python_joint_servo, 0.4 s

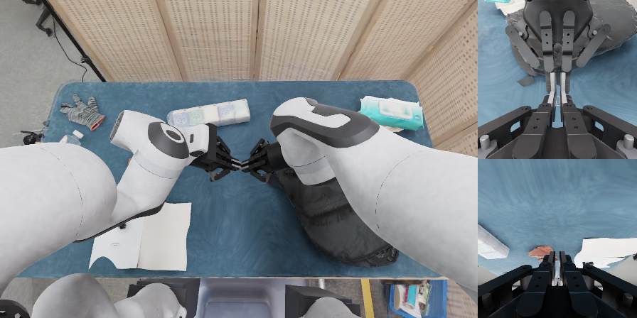R joints 8 3 11 -145 72 135 1, 408 13 148, -4 70 -71, -100 -6 0, 6. L joints -48 -4 36 -151 -70 137 87, 406 48 162, 5 -70 -71, -100 -7 0, 6. Camera 157 8 853, 36 4 -93, 7 -100 -1
right.servo_j([0.146, 0.056, 0.197, -2.526, 1.259, 2.358, 0.017])
right.gripper.move(0.006)
left.servo_j([-0.834, -0.078, 0.622, -2.636, -1.226, 2.388, 1.521])
left.gripper.move(0.006)

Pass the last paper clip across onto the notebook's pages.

right.servo_j([0.147, 0.057, 0.197, -2.526, 1.259, 2.359, 0.019])
right.gripper.move(0.026)
left.servo_j([-0.834, -0.078, 0.622, -2.636, -1.221, 2.387, 1.518])
left.gripper.move(0.000)
